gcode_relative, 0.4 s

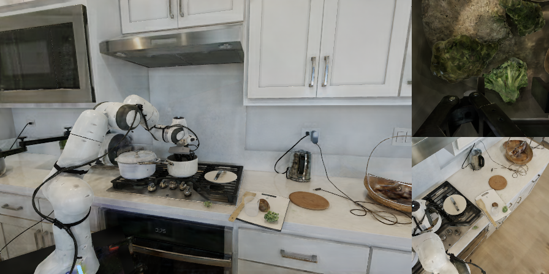R 646 351 89, 21 18 -96, -67 74 0, 54. Camera 54 -817 515, 54 83 -18, 84 -55 -1

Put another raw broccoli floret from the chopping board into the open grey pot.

G91 G1 X-2.5 Y-1.6 Z8.8 A0.0 B0.0 C0.0 S54.5
